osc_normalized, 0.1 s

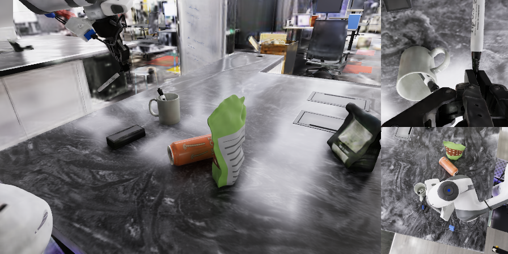R 500 318 215, 30 9 -95, 17 98 15, 8. Camera 37 -379 409, 66 59 -47, 65 -76 -3

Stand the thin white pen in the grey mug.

[0.056, -0.049, 0.054, -0.022, -0.113, 0.016, 1.00]
